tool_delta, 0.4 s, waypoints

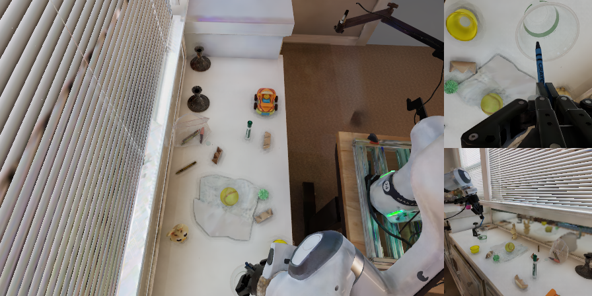R 73 778 50, -21 94 27, -82 -2 -57, 6. Camera 989, 0 89 45, 100 0 0

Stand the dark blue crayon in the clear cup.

R513521505501496497494
